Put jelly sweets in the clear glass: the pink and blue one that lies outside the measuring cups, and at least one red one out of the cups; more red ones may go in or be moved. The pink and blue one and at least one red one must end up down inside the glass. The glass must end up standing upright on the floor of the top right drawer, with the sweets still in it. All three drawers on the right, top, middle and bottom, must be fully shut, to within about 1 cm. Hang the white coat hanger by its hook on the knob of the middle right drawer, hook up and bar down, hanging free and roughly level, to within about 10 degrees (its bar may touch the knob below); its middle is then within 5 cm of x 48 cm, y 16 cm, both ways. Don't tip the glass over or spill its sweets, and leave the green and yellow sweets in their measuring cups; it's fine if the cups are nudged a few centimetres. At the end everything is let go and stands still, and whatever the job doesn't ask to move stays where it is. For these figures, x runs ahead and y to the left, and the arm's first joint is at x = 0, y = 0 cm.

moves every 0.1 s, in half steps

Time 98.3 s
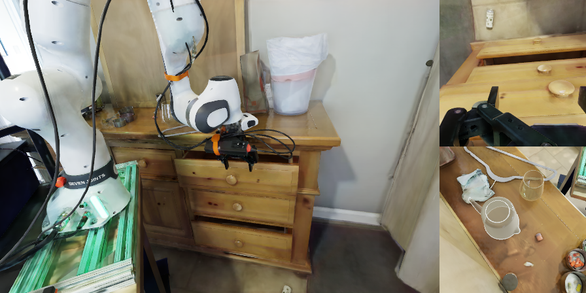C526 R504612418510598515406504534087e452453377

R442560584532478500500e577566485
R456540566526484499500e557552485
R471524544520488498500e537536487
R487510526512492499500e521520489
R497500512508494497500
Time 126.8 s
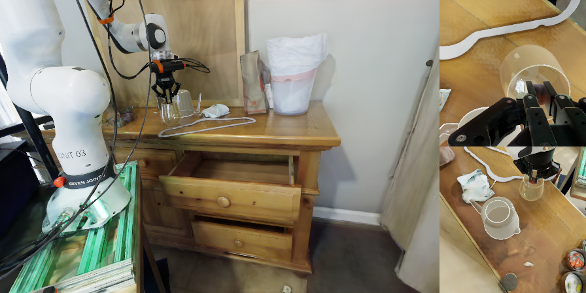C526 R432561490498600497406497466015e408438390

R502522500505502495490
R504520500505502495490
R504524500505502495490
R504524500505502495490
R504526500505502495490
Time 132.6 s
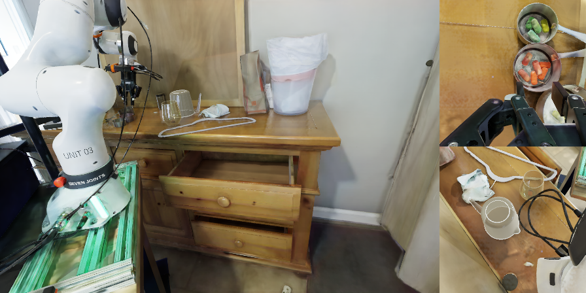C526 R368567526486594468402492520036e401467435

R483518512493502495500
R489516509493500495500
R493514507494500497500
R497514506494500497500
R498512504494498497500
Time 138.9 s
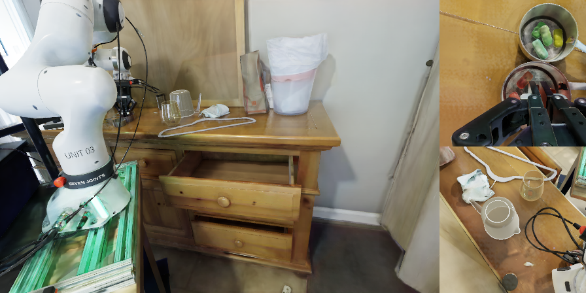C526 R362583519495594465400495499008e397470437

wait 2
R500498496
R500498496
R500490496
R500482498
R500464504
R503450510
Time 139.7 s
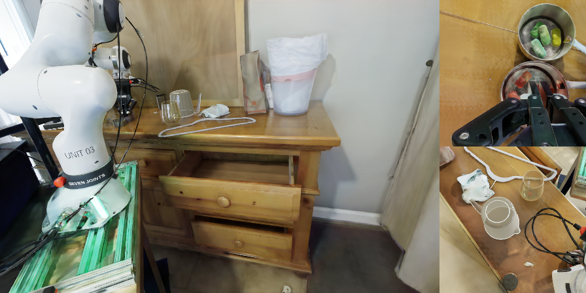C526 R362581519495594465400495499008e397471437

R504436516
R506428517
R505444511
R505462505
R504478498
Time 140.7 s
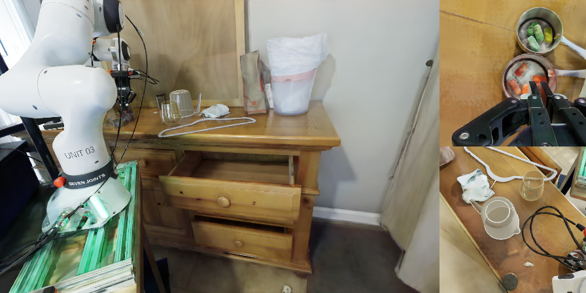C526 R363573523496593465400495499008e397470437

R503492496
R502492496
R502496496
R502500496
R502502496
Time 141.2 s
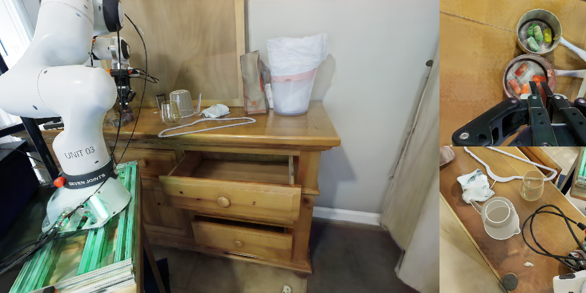C526 R363571523496594465400495499008e397470437

R502504496
R502504496
R502502496
hold
hold
hold
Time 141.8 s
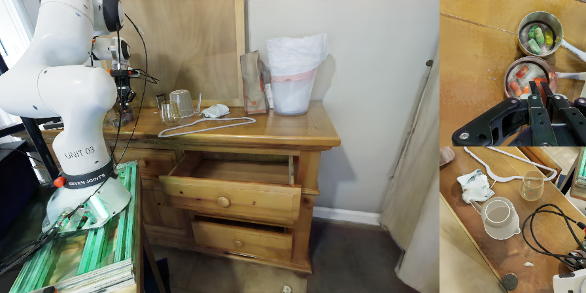C526 R363572522496593464400495499008e397470437

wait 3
R498502502
R498502502
R524488499502510502500
R550474496504520502500
R574462493504528502500
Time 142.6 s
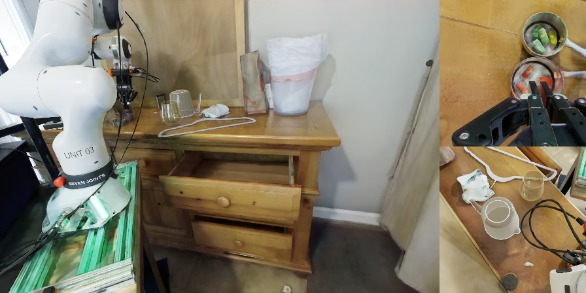C526 R367570522495594465400496504008e399468435

R561464491504524503500
R562462482506520501500
R562464476508518501500
R567462470508518499500
R551470474506514499500
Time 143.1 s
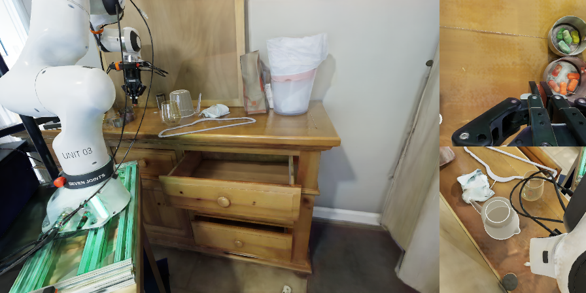C526 R381563519492595469401497516008e404459428

R554470467508510499500
R558470463512506499500
R565468456514504498500
R552472461512502499500
R557470459512498499500
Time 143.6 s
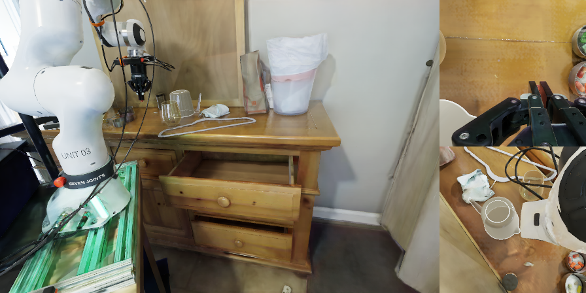C526 R391558514493596474402498521008e407452419

R561468458512496499500
R569468455514496496500
R558472465512496499500
R560472462512496497500
R564470462514496496500
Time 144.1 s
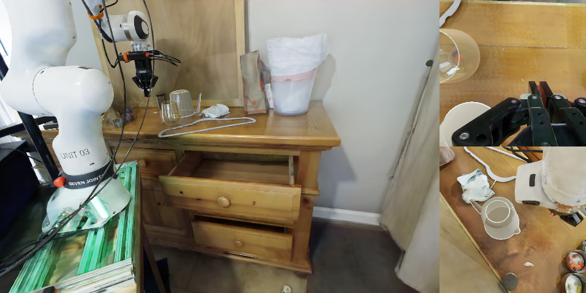C526 R404553506495598480403500523008e407444407

R574468459516496496500
R560472466514494496500
R564476464514496496500
R568482461516496496500
R574486461516496496500
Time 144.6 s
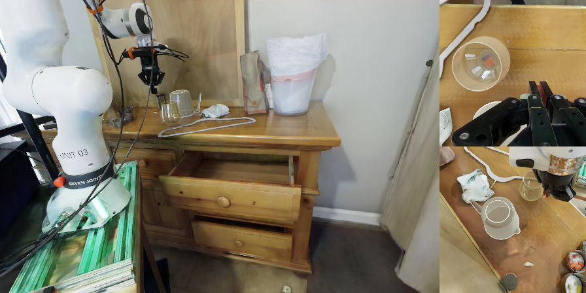C526 R416549499498599488403501524008e407440396

R563488468514496496500
R555492471514496496500
R546496478512496499500
R542498481512496499500
R538498485510496499500
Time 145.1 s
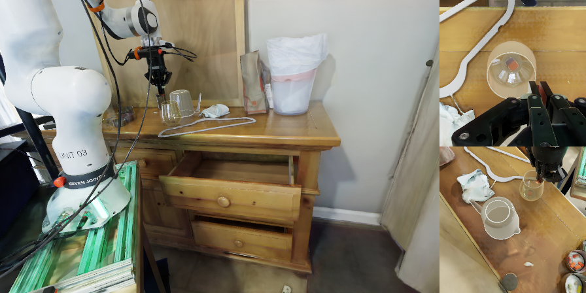C526 R426549493499600494403501526008e406438388

R533496490510496499500
R525496493508496499500
R522496497508496499500
R520494500508496501500
R522494499508496501500
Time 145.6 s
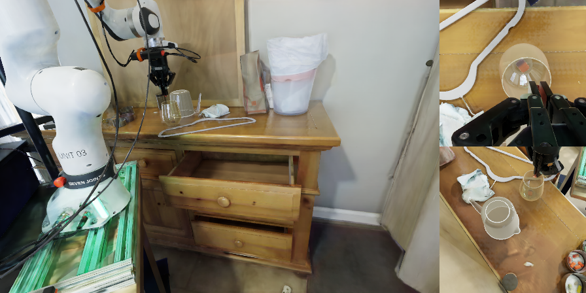C526 R430549490500600497404501528008e406437384

R522494499508494501500
R516494502506494501500
R509494505504494502500
R505494509504494502500
R503492512504494502500
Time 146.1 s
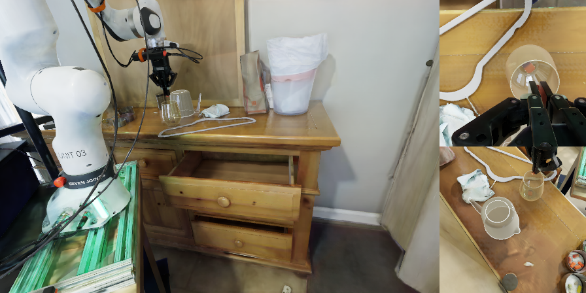C526 R432550489501600498404501528008e405437382

R504492514504494502500
R503492512504494502500
R501494512
R501496508
R499496506
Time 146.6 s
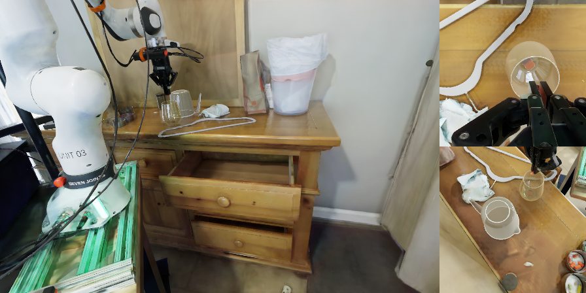C526 R432549490500600500403500525008e405437382

R499498506
R498498504
R498498504
hold
hold
hold
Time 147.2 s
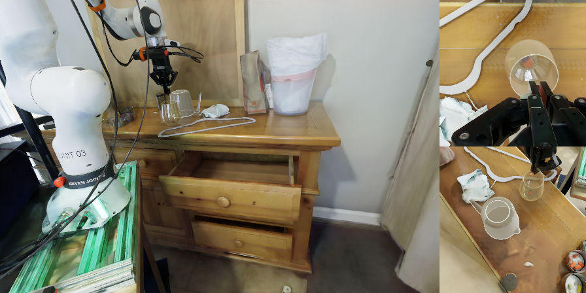C526 R432548490500600501403500525008e405437383

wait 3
R498524500
R498548500
R498568500
R498578500
R498566498
R500556498
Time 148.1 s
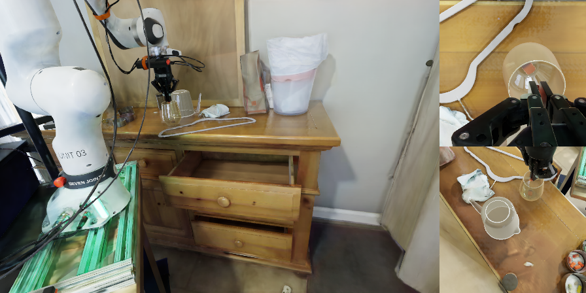C526 R432558490499600500403499525008e407438387

R500544498
R502538498
R502534498
R502532496
R502532496
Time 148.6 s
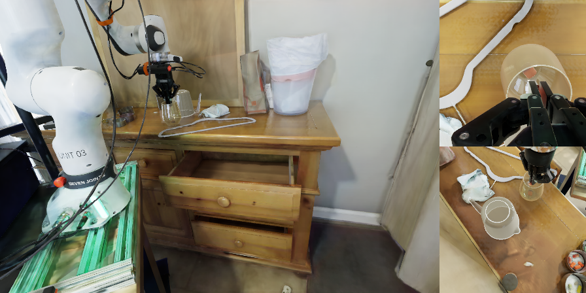C526 R432563491499600500403499525008e408438390

R502526496
R503526496
R503526496
R503522496
R503518496
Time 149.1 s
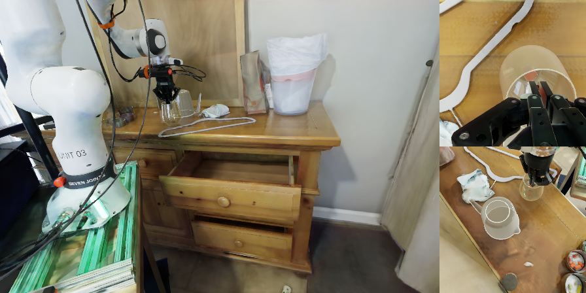C526 R432566491498600500403498525008e409439391

R503514496500500496509
R503510496500500496509
R503508496500500496507
R503506496
R502504498
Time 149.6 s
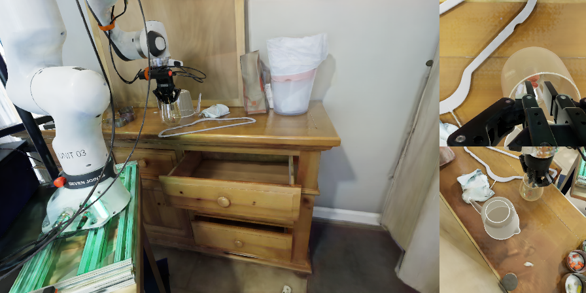C526 R432567490500600500403500525017e409439392

hold
hold
hold
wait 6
R500476500
R500452500
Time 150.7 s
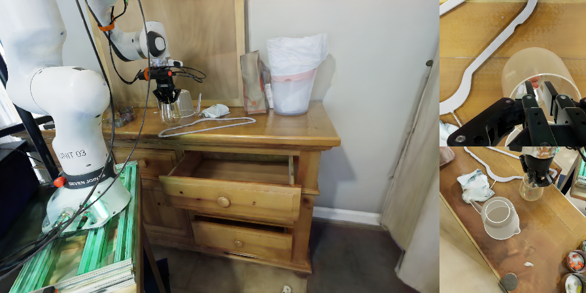C526 R432567490500600500403500525017e409439392

R500434500
R500420496
R497428490
R495440489
R493462489
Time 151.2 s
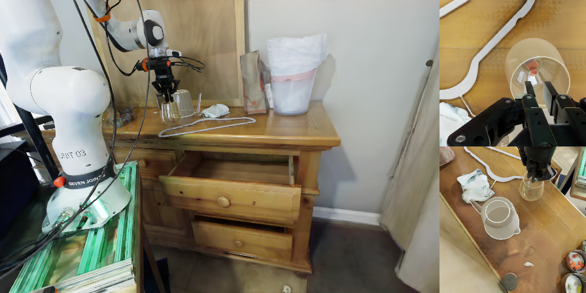C526 R433557492502600502403501525017e407438387

R493476489
R493484489497500504540
R493488491497500504540
R493488491497500504540
R493488491497500504540
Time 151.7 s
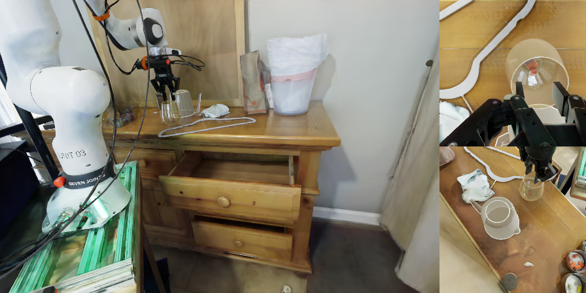C526 R433557491502600501403501525037e407437386

R493488493497500504540
R493488495498500504540
R496492498498500502532
R498496498500498502524
R500500500500498500515
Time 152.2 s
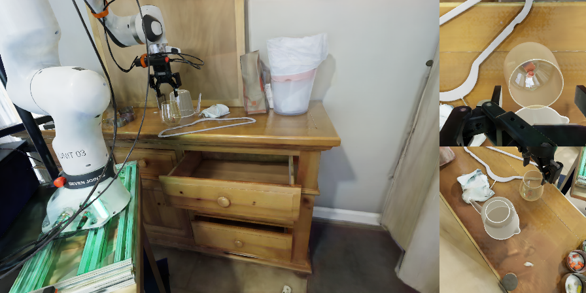C526 R432555490500600500403500526085e406437385

R500504500500498500506
hold
hold
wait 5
R500524500
R500546500
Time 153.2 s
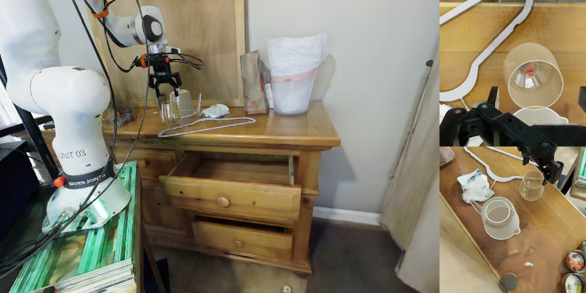C526 R432555490500600499403500525088e407437386

R502560502
R503566508
R505556509
R505542509
R505524509
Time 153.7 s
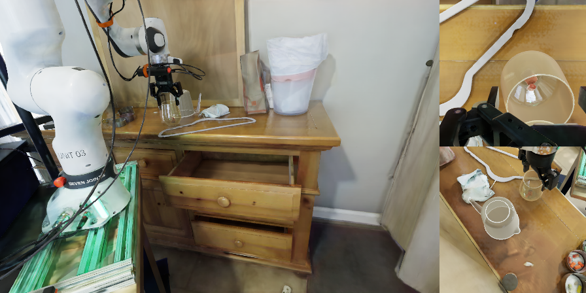C526 R431564489499600498403499525088e408438390

R505512509
R505506509506500497460
R505504509505500495460
R505504505504500498460
R504502503502500498460
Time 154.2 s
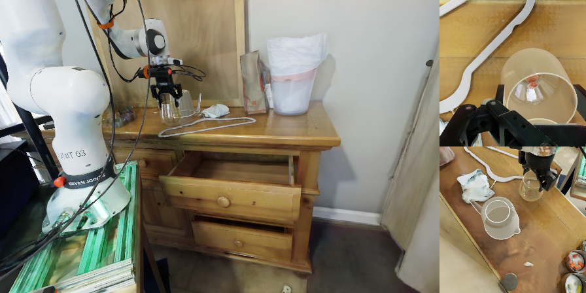C526 R432566490499600500403499525075e409439391

R504504502502502498460
R504504500500502498460
R502504500
R502504498
R502504498
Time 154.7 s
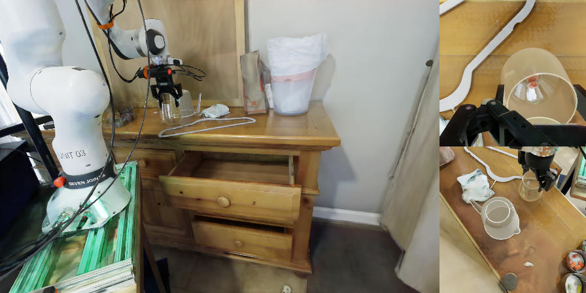C526 R432566491500600500403500525075e409439391

R502504498
R502488498
R502472498
R502448498
R502424498
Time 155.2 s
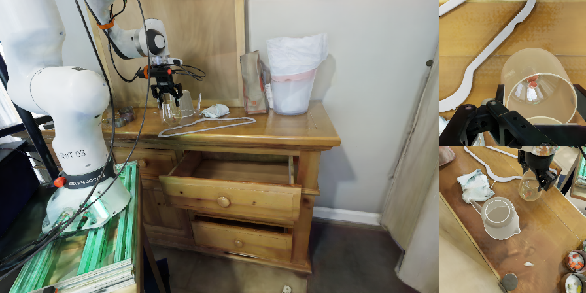C526 R432565490500600500403500526075e408439391

R498424498
R496432498
R494448497
R491462495
R492468497
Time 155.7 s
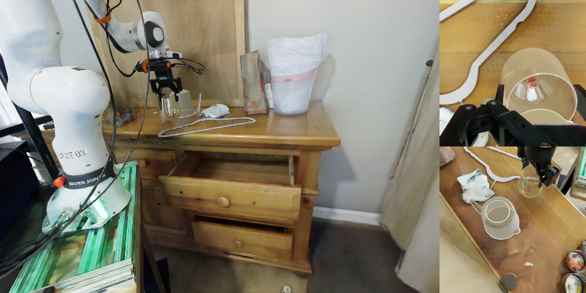C526 R433559490501600500403501526075e407438387

R494472499
R494480499
R496488500
R496498500
R496504500
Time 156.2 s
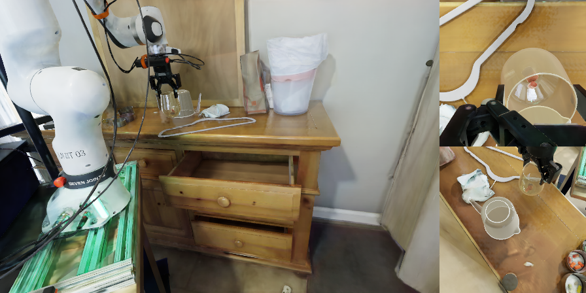C526 R432555490501600500403501526075e406437386

R496506500
R498504500
R498504500
R500504500
R500504500
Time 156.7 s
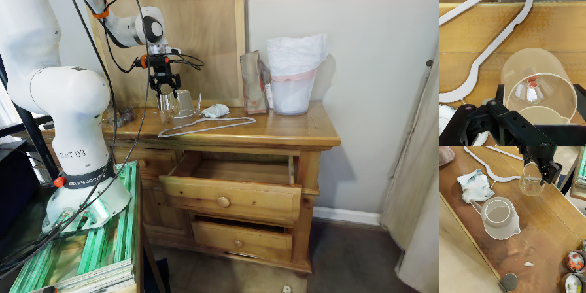C526 R432555490500600500404500526075e406437386

R500504500
R500504500
R500504500
R516488482
R534472462498498502490
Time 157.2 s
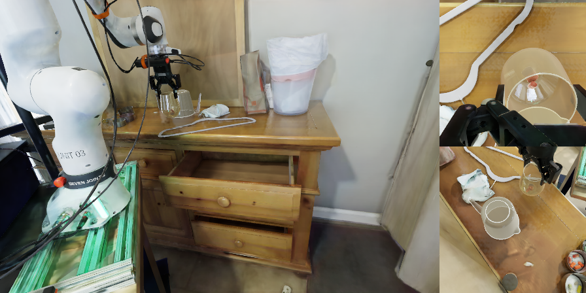C526 R432556490500600499403500526075e406437385

R551472439
R563472424498500502490
R566478413
R548484428500500502490
R543492424
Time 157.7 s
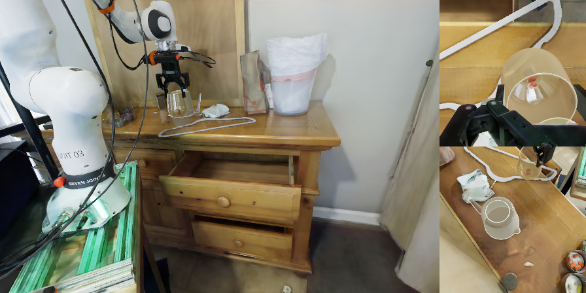C526 R444553479498600497403499525075e406436379

R543496422500500502490
R548498414
R540496429
R539498427500502502490
R539502423
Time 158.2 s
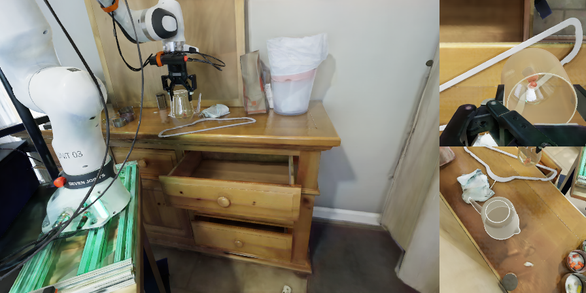C526 R452554467496600496403497525075e405436374

R546506414
R538504429
R539504427
R543506424502498498490
R550508415
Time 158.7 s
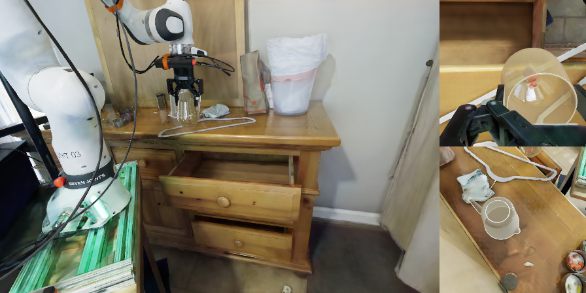C526 R459557454493600495404494526075e404436370

R544506428
R548508428502500496490
R547508426
R555512419
R546510432501498494490
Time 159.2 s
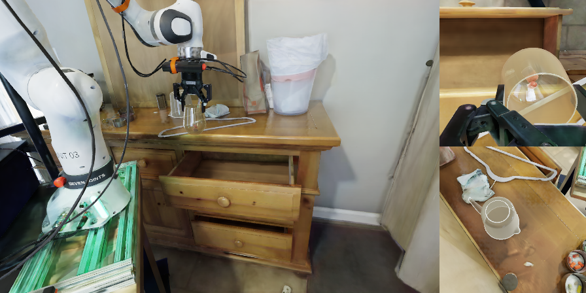C526 R466559443491599494404493526075e403436367

R548512432501498494490
R552512433501498492490
R560516426501498492490
R549512442503498492490
R556518447503498492490
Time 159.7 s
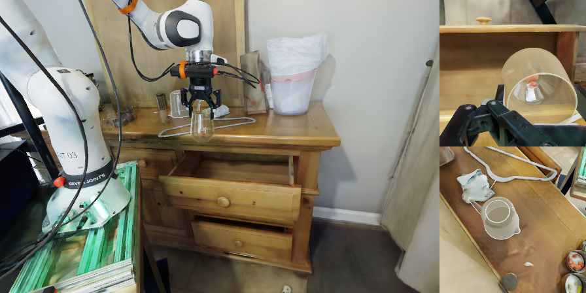C526 R475562429490599494404492527075e404436365

R565526454505498491490
R573532455503498492490
R586542463503498490490
R594550474503498490490
R601552486503498488490
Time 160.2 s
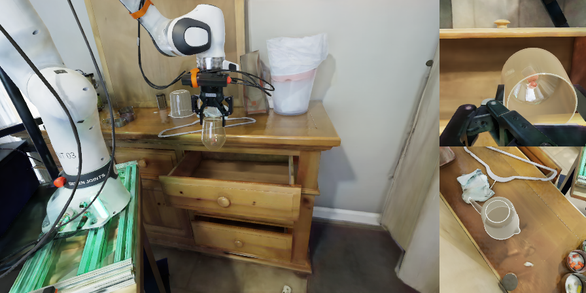C526 R486568422493600497404494526075e409436368

R602558498503498490490
R603564506503498490490
R600566512503500490490
R590576513503500492490
R582586512503500492490
